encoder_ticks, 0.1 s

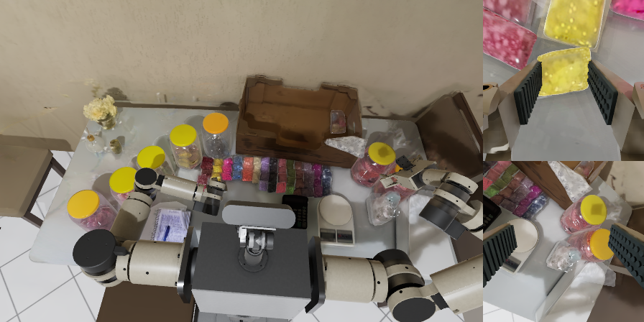R joints 66 42 158 112 104 -81 -157, 335 -437 461, 57 -1 -82, 50 -79 35, 76. L joints 2 95 13 -90 -62 87 -116, 417 168 20, 36 11 -93, 30 -96 0, 38. Camera -172 32 1280, 52 2 -86, 8 -100 2
2796,2527,3841,3327,3231,1125,259,76,2076,3124,2198,1023,1347,3036,725,38

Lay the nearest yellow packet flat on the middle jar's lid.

2796,2527,3841,3327,3231,1125,259,76,2076,3124,2198,1023,1347,3036,724,0
